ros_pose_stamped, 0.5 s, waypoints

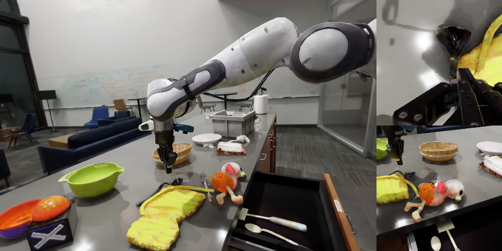R 628 404 86, -1 -1 -100, -98 -19 2, 4. Camera -25 573 404, 90 -37 -21, -39 -92 -8
pose: {position: {x: 0.6281, y: 0.4039, z: 0.0860}, orientation: {x: 0.772, y: -0.635, z: -0.003, w: 0.008}}
gripper: {position: 0.0035}

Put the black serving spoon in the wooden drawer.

pose: {position: {x: 0.6251, y: 0.4459, z: 0.0396}, orientation: {x: 0.791, y: -0.611, z: -0.023, w: 0.030}}
gripper: {position: 0.0345}
